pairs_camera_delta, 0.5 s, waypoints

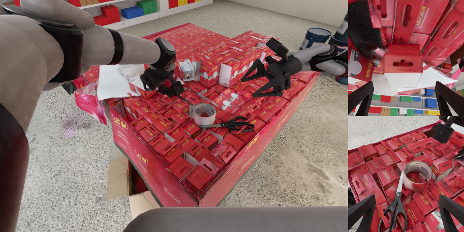R 235 -91 531, -85 46 27, -17 -72 68, 75. L -84 -132 690, -39 32 86, -61 62 -50, 75. Base. Camera 500, -1 -69 -73

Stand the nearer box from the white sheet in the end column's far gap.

R: position x=+0 y=+0 z=+0 grip=+1 | L: position x=-21 y=+16 z=+52 rotation rx=-0.1 ry=+1.9 rz=-0.2 grip=+2
